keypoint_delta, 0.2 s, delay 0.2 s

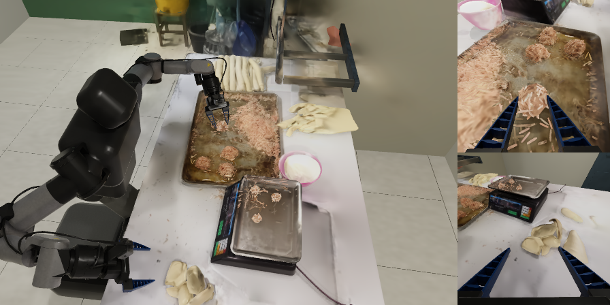R -252 998 407, 78 59 22, 28 -1 -96, 101. L -37 1112 1157, 26 65 -72, -94 0 -34, 55. Camera 1155, 0 75 66, 100 0 0

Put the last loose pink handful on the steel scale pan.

L500470500505499501496499497
